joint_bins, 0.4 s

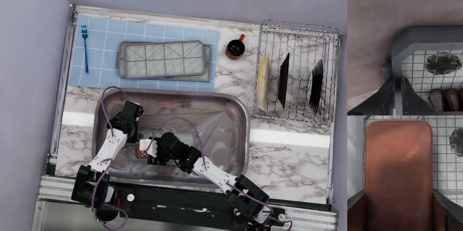R joints 60 113 68 3 -27 -22, 192 155 53, -6 81 -58, 100 6 -2, 52. L joints -13 92 53 -46 0 -15, 235 246 28, 7 0 -100, 5 -100 1, 7. Camera 148 55 1505, 14 2 -99, 13 -99 0

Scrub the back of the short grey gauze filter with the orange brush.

121 116 104 139 123 122 36 128 128 128 128 128 128 0
